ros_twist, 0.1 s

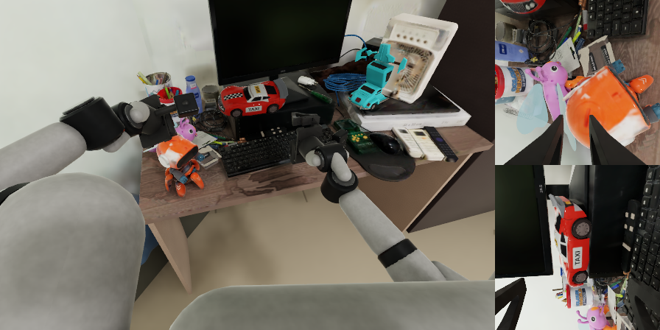R 621 -76 157, 96 24 -14, -14 -4 -99, 89. L 549 246 220, 64 -20 -75, -77 -30 -57, 22. Base. Camera 63 61 586, 70 0 -71, -2 -100 -1

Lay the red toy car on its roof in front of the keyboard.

right_twist: {linear: {x: 0.000, y: 0.000, z: 0.000}, angular: {x: 0.00, y: 0.00, z: 0.00}}
right_gripper: {position: 0.089}
left_twist: {linear: {x: 0.000, y: 0.000, z: 0.000}, angular: {x: 0.00, y: 0.00, z: 0.00}}
left_gripper: {position: 0.021}
cmd_vel: {linear: {x: 0.049, y: 0.013}, angular: {z: -0.01}}
